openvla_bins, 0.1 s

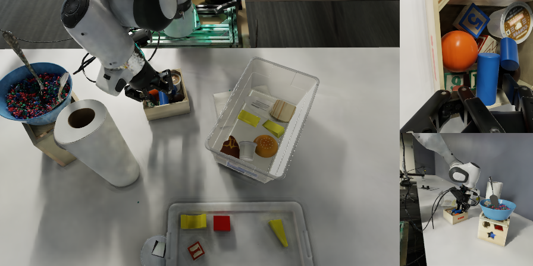R -112 -103 755, 32 35 88, 92 -32 -21, 46. Camera 670, -1 -48 -88

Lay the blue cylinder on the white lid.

128 128 128 128 128 128 136
